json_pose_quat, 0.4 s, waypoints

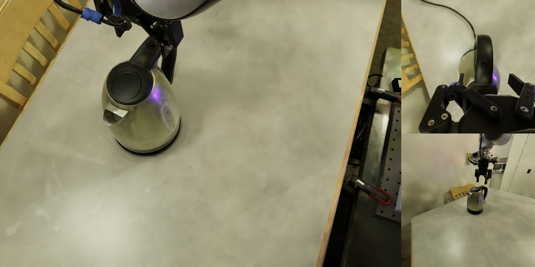R 674 86 251, -1 1 -100, -99 11 1, 87. Camera 445 410 803, 13 -34 -93, -93 -36 0
{"arm": {"position": [0.674, 0.086, 0.251], "rotation": [0.000, 0.666, -0.746, -0.004], "gripper": 0.087}}

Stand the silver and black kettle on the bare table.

{"arm": {"position": [0.674, 0.089, 0.201], "rotation": [0.000, 0.664, -0.748, -0.002]}}
